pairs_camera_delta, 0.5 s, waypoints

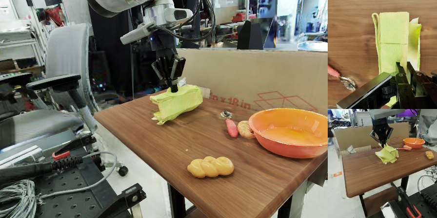R 26 -60 605, 19 95 24, -56 -10 82, 9. Camera 258, -12 -92 -38

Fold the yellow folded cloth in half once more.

position x=+7 y=+3 z=+5 rotation rx=-0.3 ry=-0.1 rz=-1.3 grip=-8
